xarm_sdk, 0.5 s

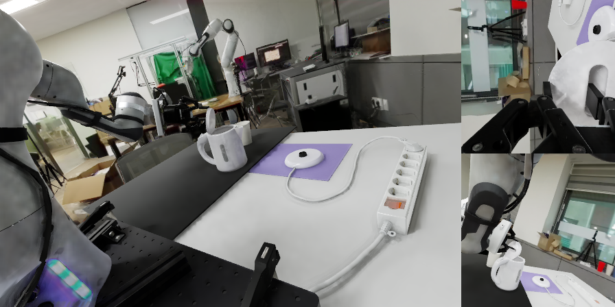R 622 203 246, 40 -89 -21, -10 19 -98, 41. Camera -4 -418 382, 70 63 -34, 56 -78 -28
arm.set_servo_cartesian([621.7, 203.0, 245.8, -102.2, -0.7, -155.7])
arm.set_gripper_position(397)

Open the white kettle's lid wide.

arm.set_servo_cartesian([611.1, 222.5, 250.6, -101.4, -0.1, -156.7])
arm.set_gripper_position(542)
